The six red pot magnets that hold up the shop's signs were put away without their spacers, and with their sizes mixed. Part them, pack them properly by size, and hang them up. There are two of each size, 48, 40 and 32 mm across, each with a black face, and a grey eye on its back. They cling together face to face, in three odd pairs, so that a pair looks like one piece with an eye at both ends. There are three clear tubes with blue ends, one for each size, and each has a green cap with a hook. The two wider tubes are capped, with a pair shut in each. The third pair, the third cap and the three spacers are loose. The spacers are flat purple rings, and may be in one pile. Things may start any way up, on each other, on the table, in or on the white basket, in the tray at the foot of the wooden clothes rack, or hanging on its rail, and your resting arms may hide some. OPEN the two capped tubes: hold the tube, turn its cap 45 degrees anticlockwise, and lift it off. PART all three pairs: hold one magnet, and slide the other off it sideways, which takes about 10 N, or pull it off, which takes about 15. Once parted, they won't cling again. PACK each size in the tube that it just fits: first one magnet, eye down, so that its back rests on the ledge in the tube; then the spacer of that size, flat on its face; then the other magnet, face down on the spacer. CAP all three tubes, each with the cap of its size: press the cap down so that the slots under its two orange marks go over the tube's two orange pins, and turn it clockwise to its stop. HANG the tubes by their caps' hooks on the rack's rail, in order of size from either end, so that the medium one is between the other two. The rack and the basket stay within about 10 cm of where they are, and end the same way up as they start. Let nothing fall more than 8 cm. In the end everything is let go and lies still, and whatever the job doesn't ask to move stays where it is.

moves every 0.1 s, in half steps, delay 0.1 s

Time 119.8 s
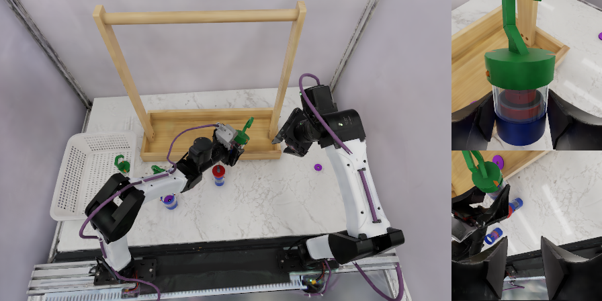C560 R540663350480585549579544457040 L515704373573521565566504425056

L574434440559536481490
L560444427559538481490
L548464429549534487490
L542476436541530490490
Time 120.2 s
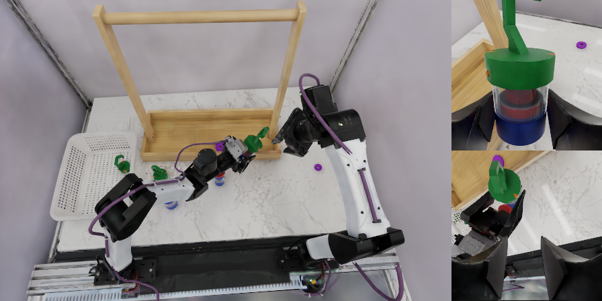C560 R540663350480585549579544457040 L524699364584503554553519417056

L533480454531522492490
L524482465522516493490
L515484479514510493490
L511488485508506494490
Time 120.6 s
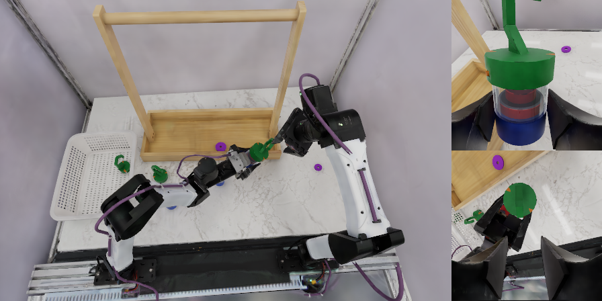C560 R540663350480585549579544457040 L527698358588496547546528415056

L509490488506504496490
L509494490
L509496490
L509496490
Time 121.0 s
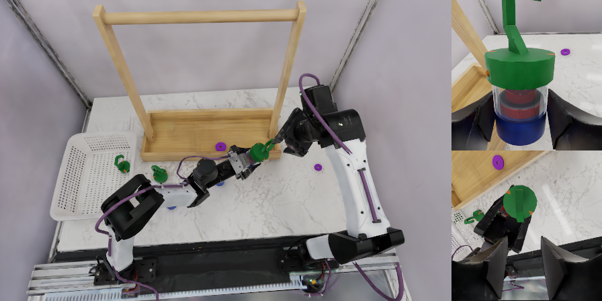C560 R540663350480585549579544457040 L527697358589494546545529416056

L506498492
L504500494
hold
hold
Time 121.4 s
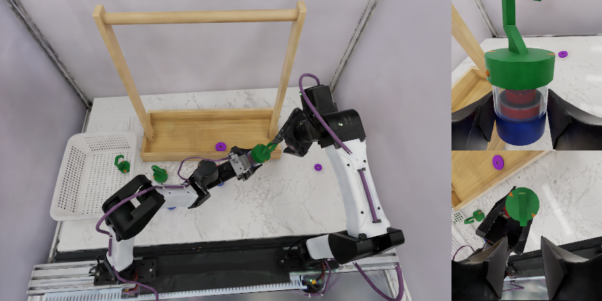C560 R540663350480585549579544457040 L528697357589493545545529415056

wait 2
R497504510502498502500
R493510520506498502500
R486528531506496504500
R479546543508494504500
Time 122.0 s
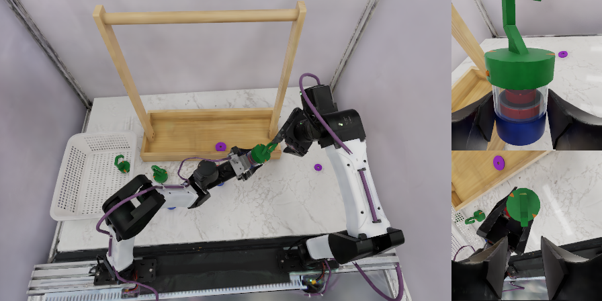C560 R540664351480584551579545458040 L528697357589493545545529415056

R480556539504494504500
R480552537506494504500
R484536527506494504500
R487528519504494502500
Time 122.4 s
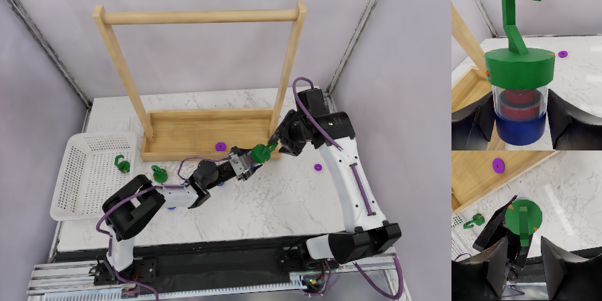C560 R538672355478584549579545458040 L528697357589493545545529415056

R491516512504496502500
R494512508
R496512504
R494512502
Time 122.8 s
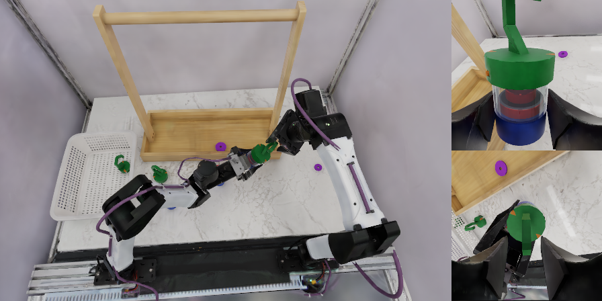C560 R537672356477583550578547459040 L528697357589493545545529415056

R496512500
R496510500
hold
R498496500
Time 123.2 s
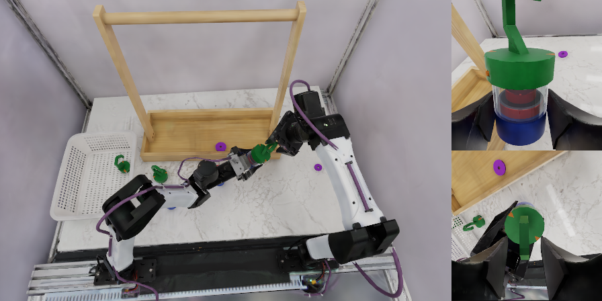C560 R537674357477584550578546459040 L528697357589493545545529415056

R500496500
R500496498
R500498496
R500498496
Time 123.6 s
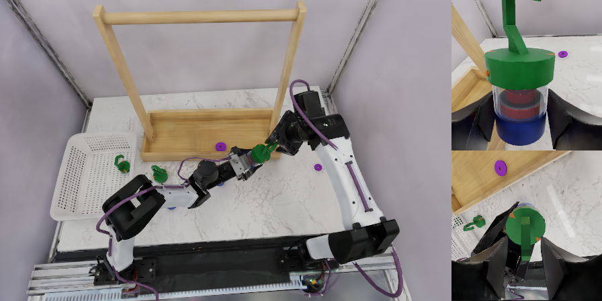C560 R537674357476583550579547460040 L528697357589493545545529415056

hold
hold
hold
R500502500498500500460
R502502500498500500460
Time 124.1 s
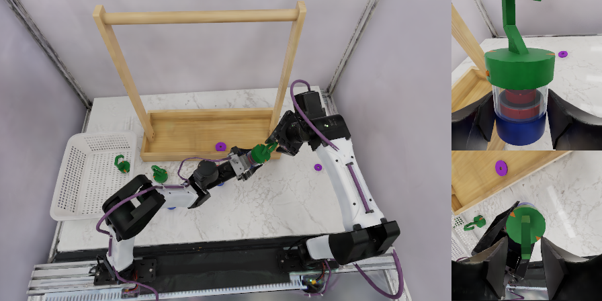C560 R537674357476583551579547460027 L528697357589493545545529415056

R502502500498500500473
R500500500498500500491
R498500500498500500491
R498500500498500500491
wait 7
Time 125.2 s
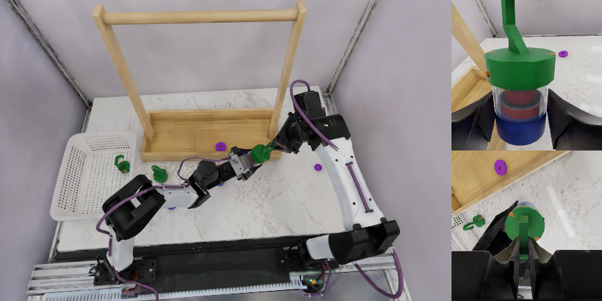C560 R537674357476583550579547460010 L528697357589493545545529415056

hold
hold
hold
L500498500500500500524
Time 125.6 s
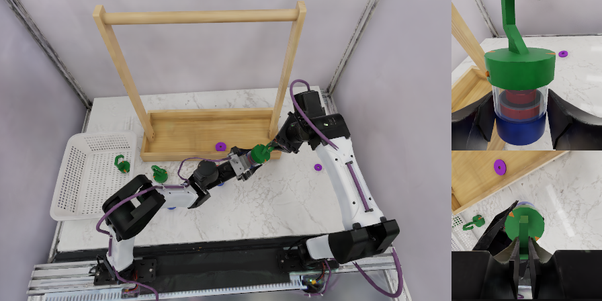C560 R537674357476583550579546460010 L528697357589493545545529415056

L500498500500500500524
L500500500500500500523
R500494504 L500504500
R498488508510500503491 L500510500
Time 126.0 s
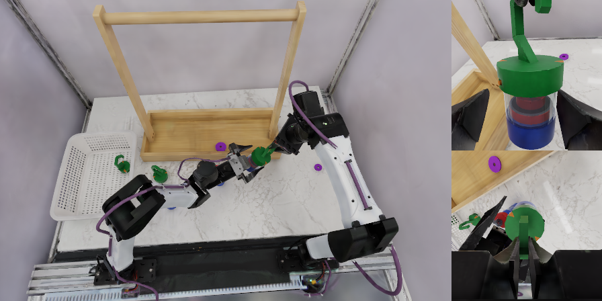C560 R537676356477585547579544458010 L528696357589491545545530416079

R498488508510500503491 L500510500
R498488508510500503491 L500510500
R498488508508500502491 L500510500
R500490504506500502491 L500510500
R498492500 L500508500
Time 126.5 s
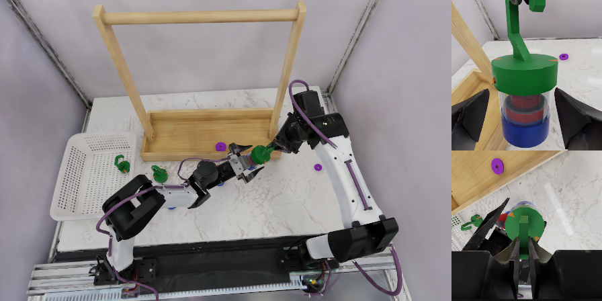C560 R537675357477584549579546459010 L528696357589491545545530416079

R500496498 L500506500
L477502491
L453498481502500498500
R498504498 L432502472500500498500
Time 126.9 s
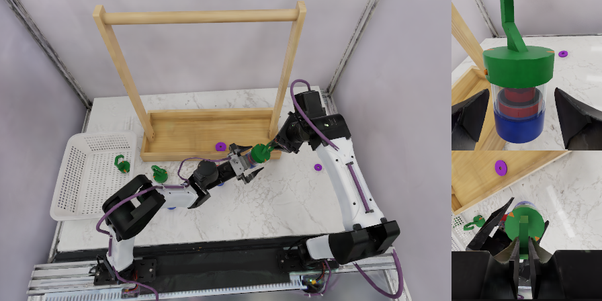C560 R537673357476583551579547460010 L527699356589495545544529415079

R498506498 L422492465502500496500
R512518493499496488491 L443470481507498490500
R529530488499494476491 L466462492509498488500
R554556469499492454491 L488464499509500488500
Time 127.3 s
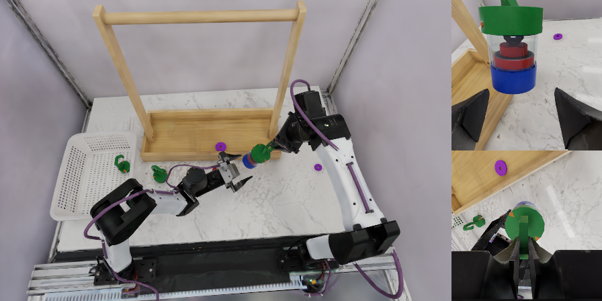C560 R538675356478584550580545461010 L518701351589497545544528415079

R579572457500488436491 L492474500506500492500
R587590445498486426491 L503480486500504494500
R590598441499482422491 L516484475494506496500
R575598454500486434491 L541496454486514497500
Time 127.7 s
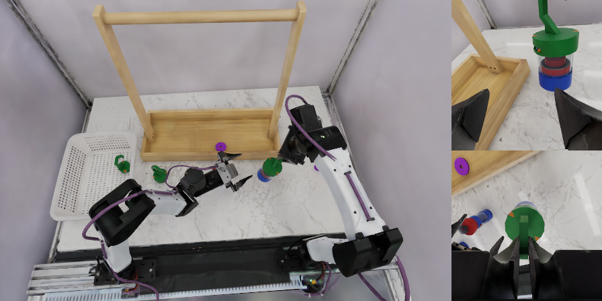C560 R547688347497588547592521466010 L518699351590495544544529415079

R560592467499488446491 L564508440476520497500
R541572488502494464491 L590540427468530498500
R526556500501496476491 L606560428464536498500
R518536505503498484491 L601602452464534502500
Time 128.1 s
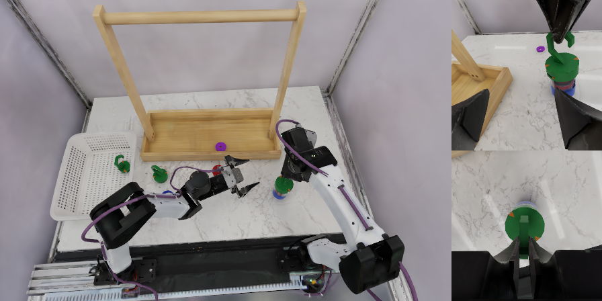C560 R552701342510589545596504471010 L528699342594494534534521408079

R516522503501500486491 L588640467464530506500
R516512499501500486491 L569644486470524506500
R516508497499500486491 L556628497476520503500
R518508495499500486491 L544598501482516499500
